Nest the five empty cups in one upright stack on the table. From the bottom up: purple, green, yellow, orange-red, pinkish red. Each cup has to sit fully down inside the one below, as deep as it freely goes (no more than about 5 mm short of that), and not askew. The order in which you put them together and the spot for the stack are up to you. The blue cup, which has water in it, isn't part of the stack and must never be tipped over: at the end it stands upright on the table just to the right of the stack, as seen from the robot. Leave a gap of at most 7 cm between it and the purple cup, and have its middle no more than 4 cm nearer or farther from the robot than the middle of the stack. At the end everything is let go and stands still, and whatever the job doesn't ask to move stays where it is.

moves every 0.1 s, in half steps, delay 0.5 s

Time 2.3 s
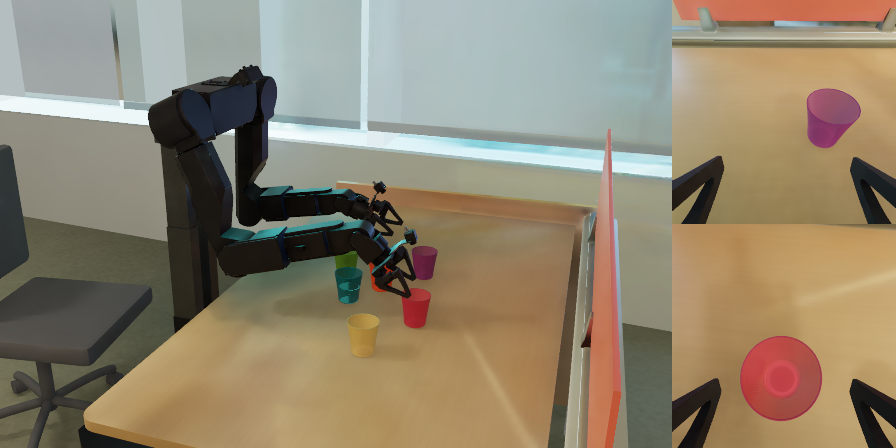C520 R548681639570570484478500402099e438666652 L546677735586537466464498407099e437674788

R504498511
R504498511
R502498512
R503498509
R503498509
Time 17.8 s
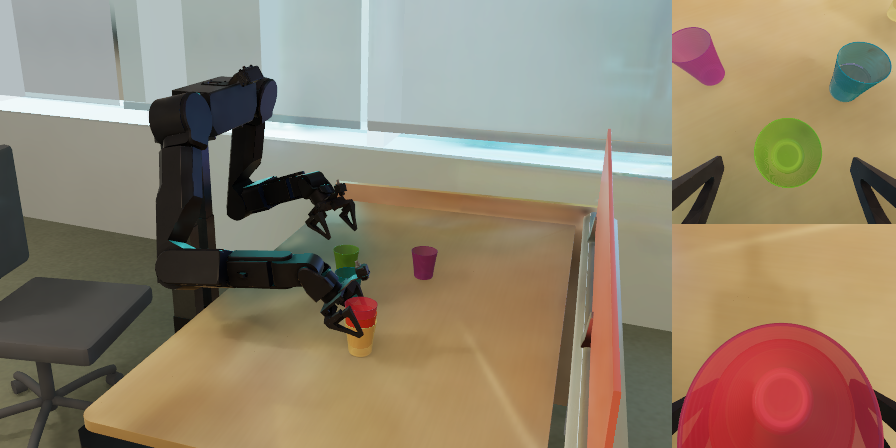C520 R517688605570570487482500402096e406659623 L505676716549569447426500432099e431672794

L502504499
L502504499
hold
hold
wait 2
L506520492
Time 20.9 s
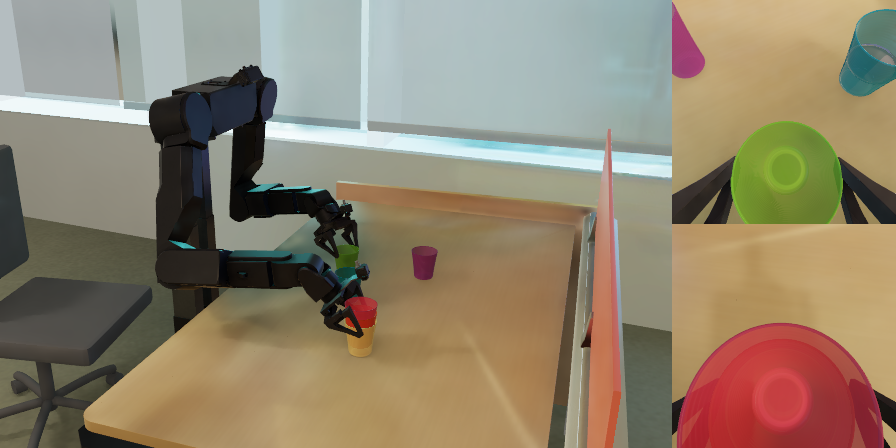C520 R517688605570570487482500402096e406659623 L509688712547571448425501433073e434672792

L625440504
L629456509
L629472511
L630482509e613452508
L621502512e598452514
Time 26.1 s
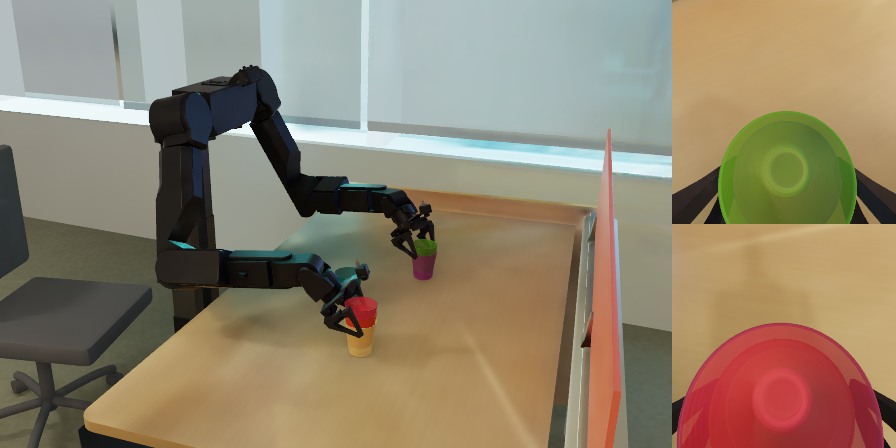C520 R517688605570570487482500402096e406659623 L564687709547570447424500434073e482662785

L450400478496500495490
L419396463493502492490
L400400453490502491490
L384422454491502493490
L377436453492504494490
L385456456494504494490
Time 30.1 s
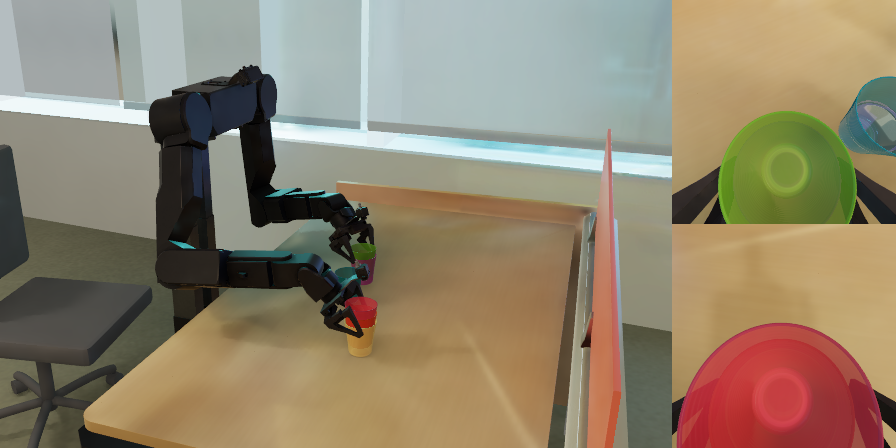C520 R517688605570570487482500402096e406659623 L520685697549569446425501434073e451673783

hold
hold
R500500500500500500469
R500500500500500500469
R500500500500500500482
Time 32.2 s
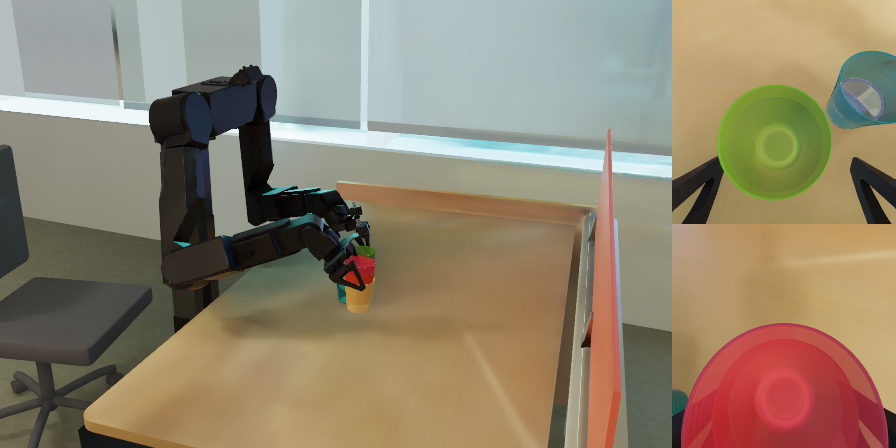C520 R517671633569573499499499400073e410662627 L513684702542573447423498436099e448672789

R512448653503478490490e566506555 L477486608504508494500
R509464645504478492490e558502549 L486482573500506494500
R509476626500480494490 L490488557502502495500
R506484595505488496490 L497484520
R506490570503492497490 L500486506
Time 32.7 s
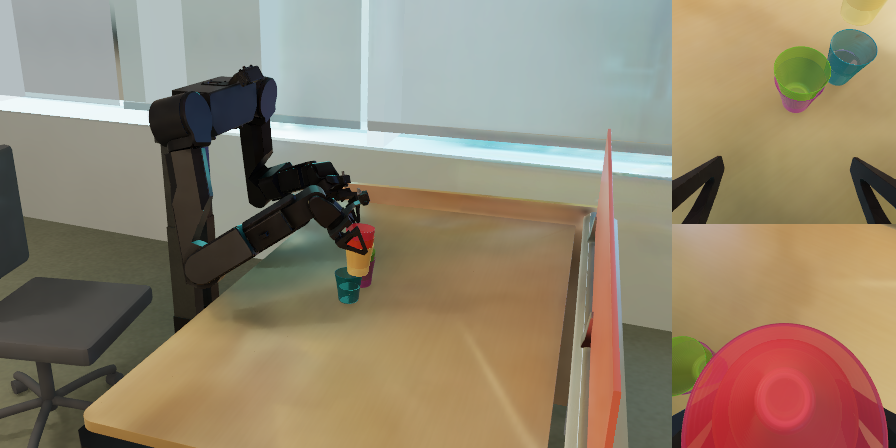C520 R518662666567573510516499401073e420667640 L505671728537572441417497444099e444663815

R505494532 L502484499500502494500
R505494520e514496503 L502484499
R507490513e513496500 L502484499
R506492511 L504488501
R506490506 L502492499
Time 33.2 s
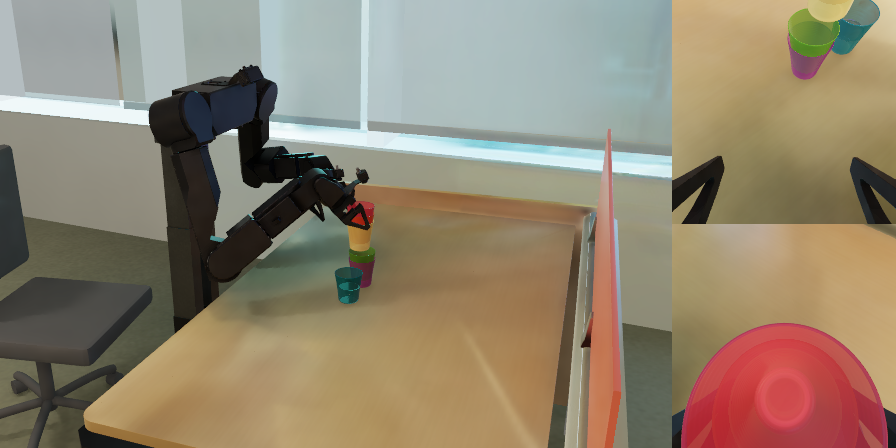C520 R519658695567571520529500404073e430668651 L502671742536572441415498447099e437651831

R505490507 L502496499
R504492505
R502494506
R501496504
R501496504
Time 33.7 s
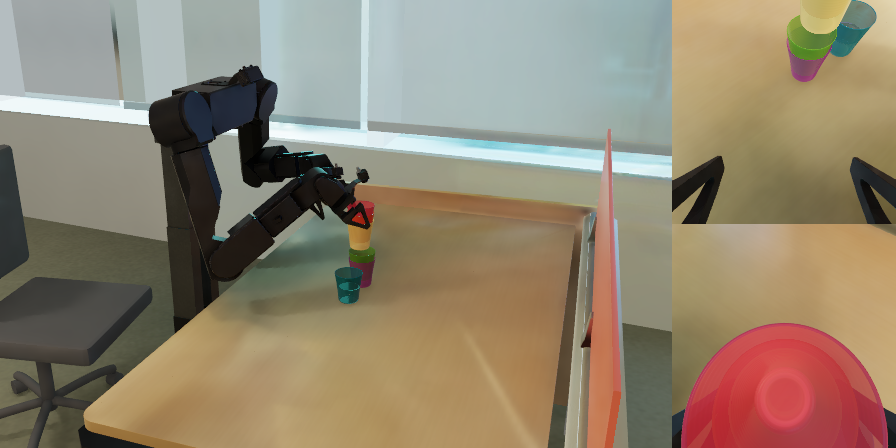C520 R519659697567571521530500405073e431668652 L502670742536571440415499448099e437650831

R501496504
R499498504
hold
hold
hold
hold
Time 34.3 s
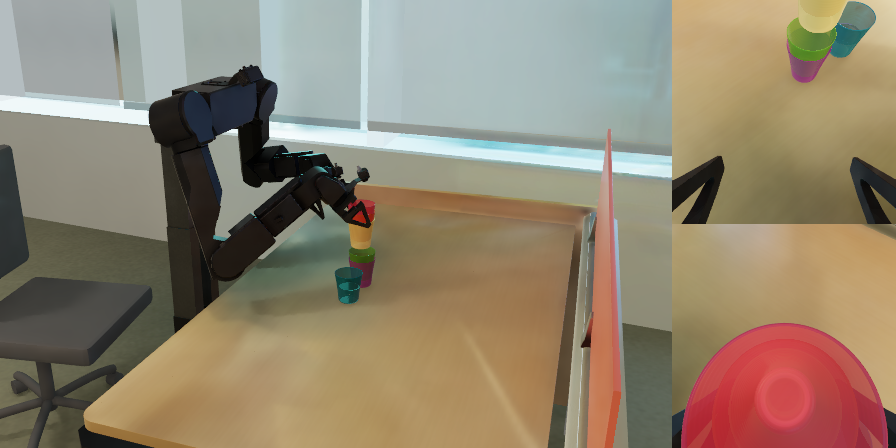C520 R520658697567571521530499405073e432668652 L502669742537571440415500448099e437650831

R503516501
R504534505
R501558502
R495576498500502506490
R491584493498502507490
R490584489496500508490e469504484
R490574483494500506490e474502480
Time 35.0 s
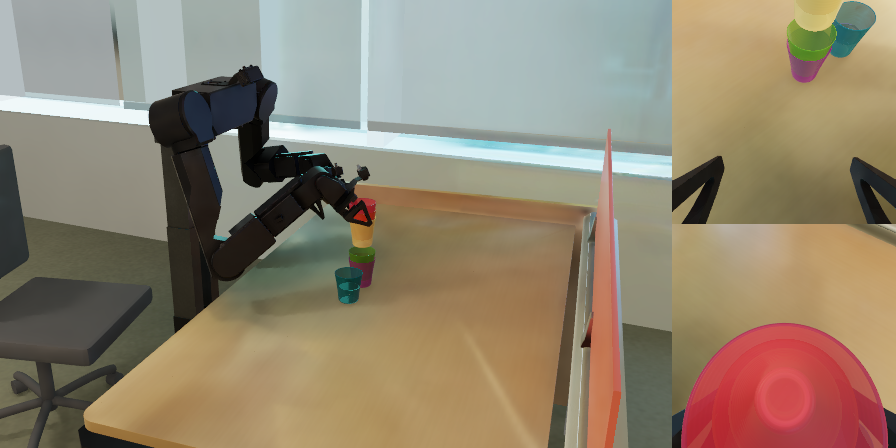C520 R521657698569569522530500405073e432668652 L502669742537571440415500448099e437650831

R489564481494502506490
R491542486496502506490
R492526488496500506490
R495514487
R497514486
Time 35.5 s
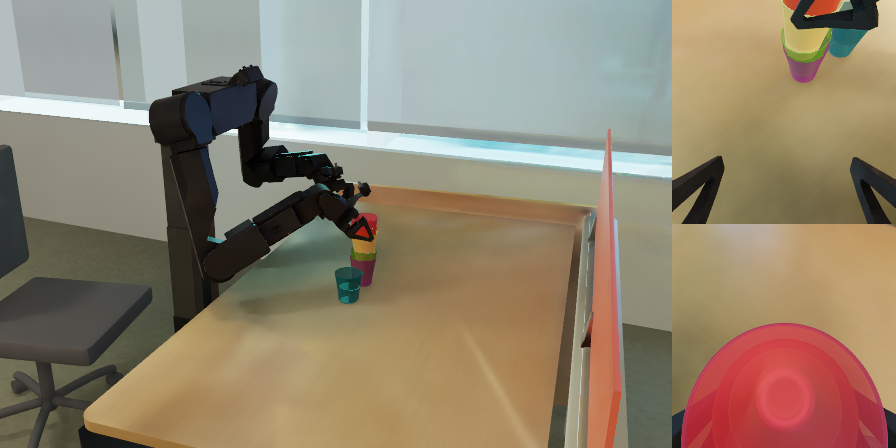C520 R522670700570568523531501405073e427670653 L502669742537571440415500448099e437650831

R497514486
R495514487
R496510489
R497506492
R499504496
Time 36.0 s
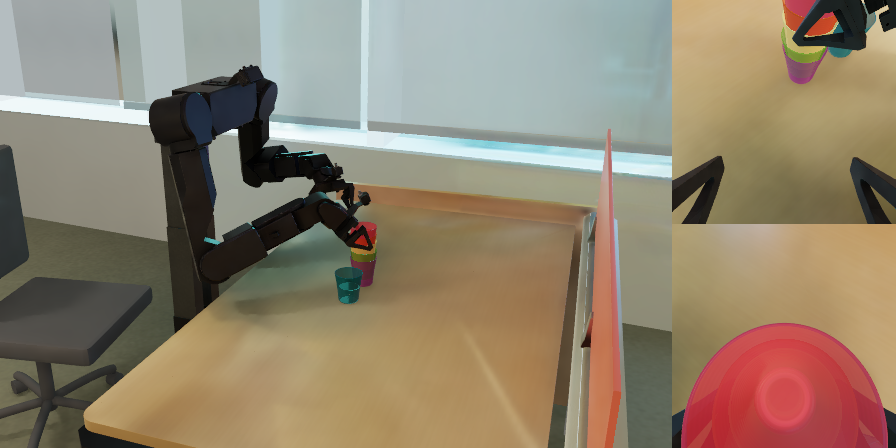C520 R521675700568569523530502405073e425670652 L502669742537571440415500448099e437650831

hold
hold
hold
R500500500500500500528
R500500500500500500528
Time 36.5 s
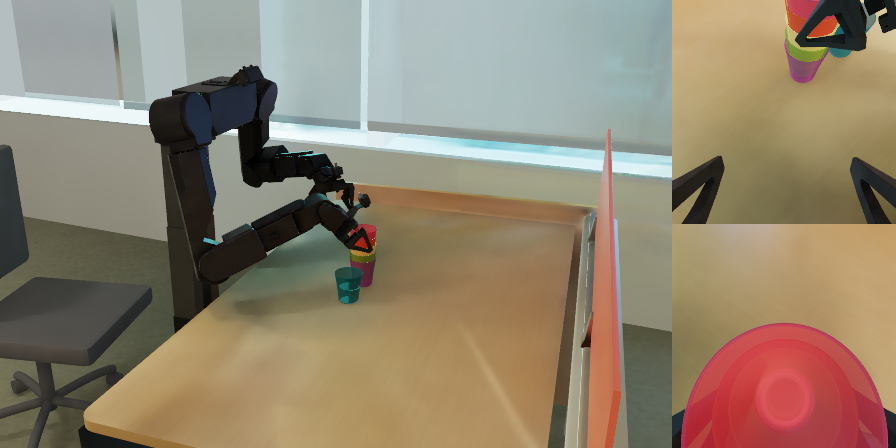C520 R521676699568570522530501405073e425670651 L502669742537571440415500448099e437650831

R500500500500500500519
hold
hold
hold
hold
R488488496
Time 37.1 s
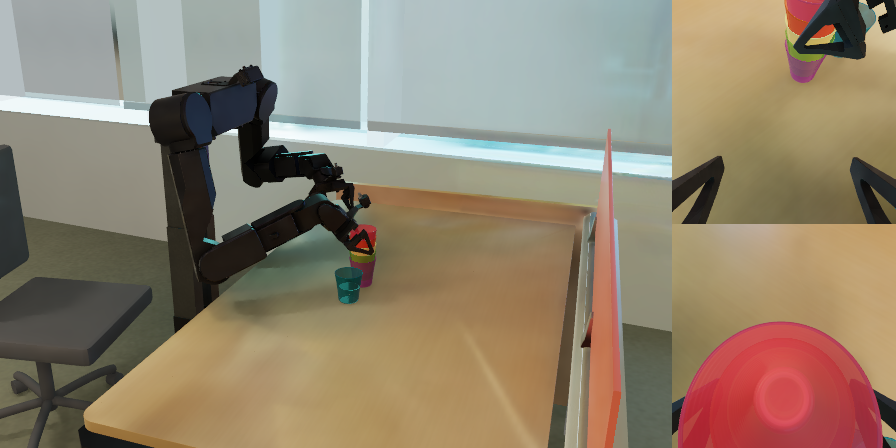C520 R521677698568570522530500405097e424670651 L502669742537571440415500448099e437650831

R476474492
R462444488
R454418489
R455410488504500492500
R458414490504500492500
R459448491504500492500
R463472492504500492500
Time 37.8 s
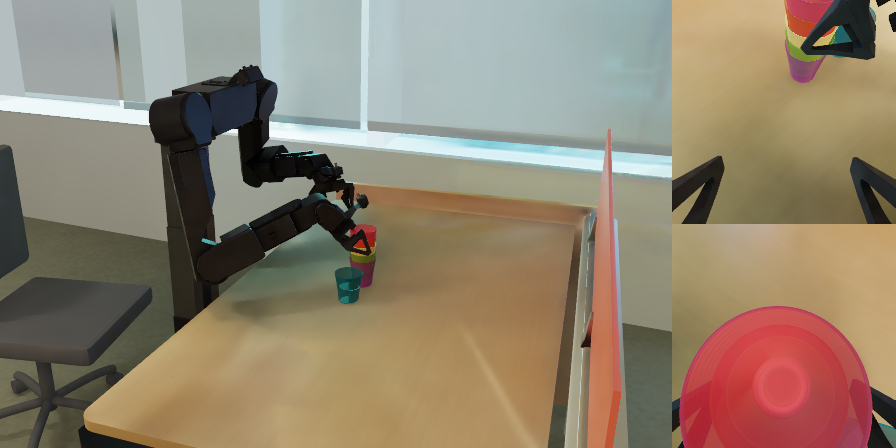C520 R518676697566572521531500405098e423670650 L502669742537571440415500448099e437650831

R473494495
R489490500e497498491
R498486501e504496492
R497488503
R498488505
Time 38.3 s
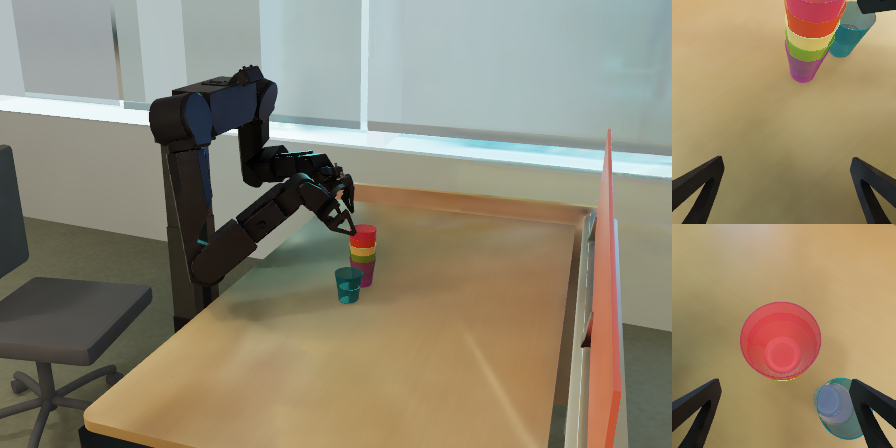C520 R508662694567571521531499405098e420670647 L502669742537571440415500448099e437650831

R498486505
R499490504
R499494503
hold
hold
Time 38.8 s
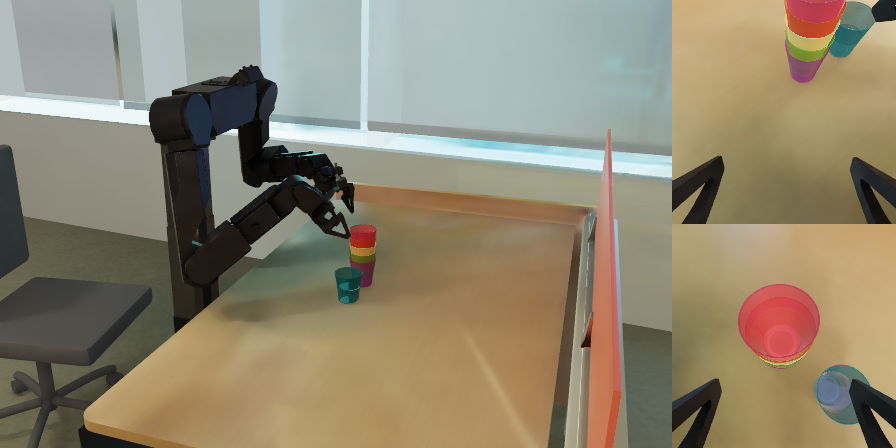C520 R505663693567572520529500404098e417670646 L502669742537571440415500448099e437650831

hold
hold
hold
hold
hold
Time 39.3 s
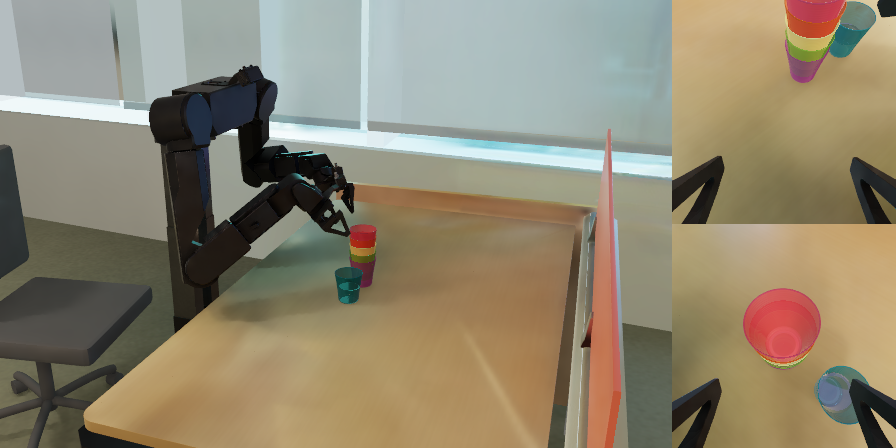C520 R505661693567571521530500405098e417670646 L502669742537571440415500448099e437650831

hold
hold
hold
hold
hold
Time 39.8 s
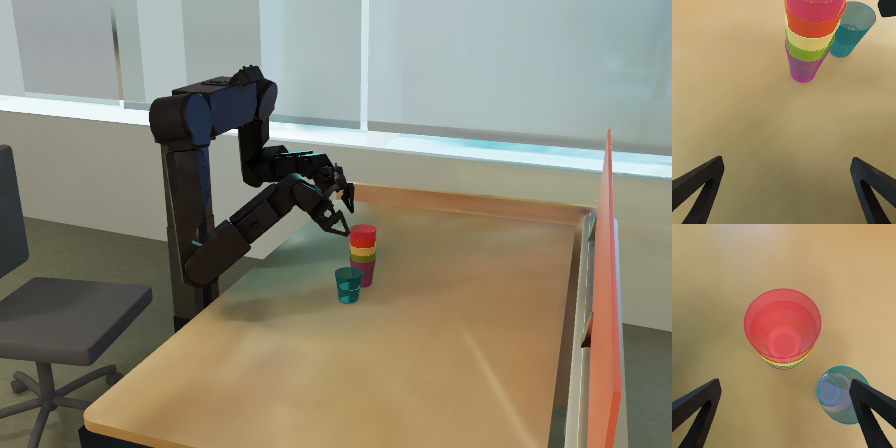C520 R505661693567571521530500405098e417670646 L502669742537571440415500448099e437650831

hold
hold
hold
hold
hold
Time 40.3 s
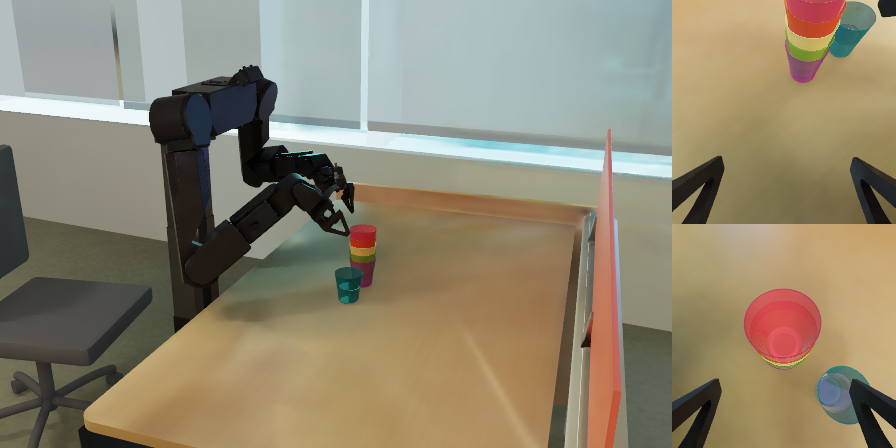C520 R505661693567571521530500405098e417670646 L502669742537571440415500448099e437650831

done
